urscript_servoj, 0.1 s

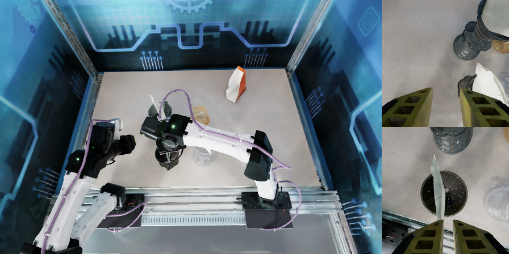R joints 69 112 109 -71 12 54, 183 87 186, 27 17 -95, 25 -96 -10, 9. L joints -15 39 47 -57 -1 -24, 199 251 204, 62 -15 -77, 6 -97 24, 31. Camera -157 -12 941, 49 2 -87, -1 -100 -2
servoj([1.2081, 1.9619, 1.8982, -1.2428, 0.2020, 0.9382]) # right
rq_move(229) # right
servoj([-0.2704, 0.6827, 0.8209, -1.0012, -0.0119, -0.4240]) # left
rq_move(169) # left

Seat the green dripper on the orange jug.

servoj([1.1997, 1.8071, 1.8782, -1.3454, 0.2967, 0.9660]) # right
servoj([-0.4548, 0.6915, 0.7611, -1.0419, -0.0507, -0.6787]) # left
rq_move(171) # left
